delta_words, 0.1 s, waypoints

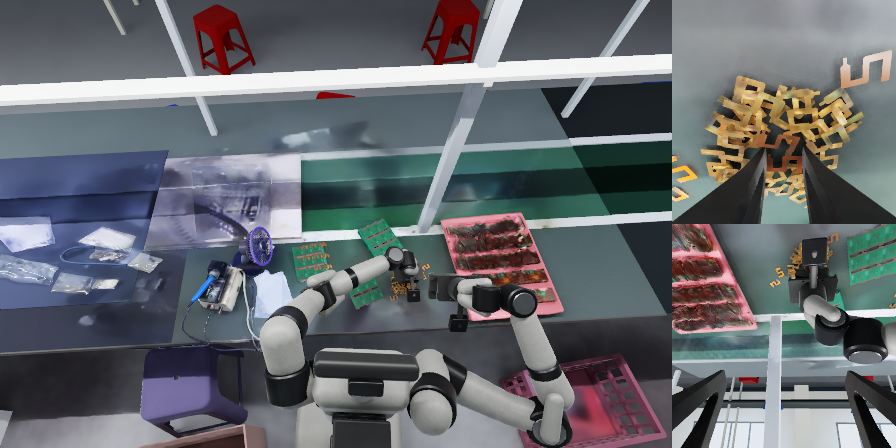R 301 921 379, 1 84 54, -100 1 2, 89. L 241 1246 521, -5 100 6, -99 -4 -10, 27. Camera 1259, -1 85 53, 100 1 0

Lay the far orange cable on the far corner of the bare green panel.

L up 21 away 2 tipaway 0 close 2
